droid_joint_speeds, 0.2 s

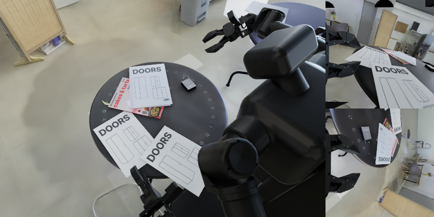R joints -5 -62 7 -92 -30 15 51, 534 -353 137, 52 60 -61, 81 -56 14, 63. L joints 61 22 27 -114 -44 -27 7, 260 345 48, 94 -19 -29, -34 -28 -90, 45. Camera -59 484 981, 43 -38 -82, -66 -75 0

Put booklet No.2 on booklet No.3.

[0.00, 0.00, 0.00, 0.00, 0.00, 0.00, 0.00, 0.42, -0.06, 0.06, 0.06, 0.51, -0.68, -0.20, 1.08, 0.58]
